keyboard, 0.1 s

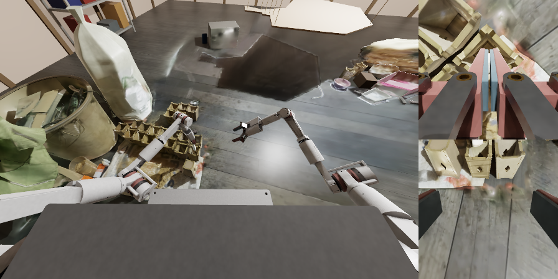R 151 708 506, -66 74 10, 15 0 99, 77. L -111 814 523, 16 98 12, 58 0 -81, 1. Base. Camera 1046, 0 83 56, 100 0 0

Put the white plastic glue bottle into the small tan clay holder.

L> a1 f16 w2 x1
